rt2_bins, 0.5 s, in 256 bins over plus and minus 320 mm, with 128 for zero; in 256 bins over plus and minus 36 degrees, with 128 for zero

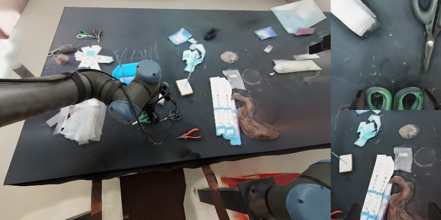R 369 -507 428, 48 1 -88, 1 -100 -1, 88. L 429 -40 23, 0 0 -100, -91 -42 0, 76. Camera 124 -17 656, 45 -15 -88, -17 -98 8

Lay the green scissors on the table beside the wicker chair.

0 128 128 128 128 128 128 0 128 128 134 128 128 128 67
